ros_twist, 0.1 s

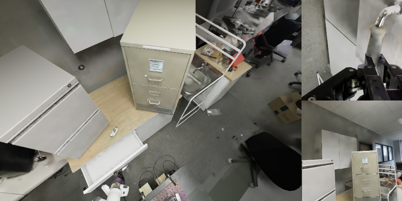R 449 183 -78, 55 -33 -77, 83 7 56, 12. Camera 284 -8 1178, 42 -28 -86, -55 -83 0

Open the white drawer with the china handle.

twist: {linear: {x: 0.003, y: -0.003, z: -0.003}, angular: {x: 0.00, y: 0.00, z: 0.00}}
gripper: {position: 0.026}
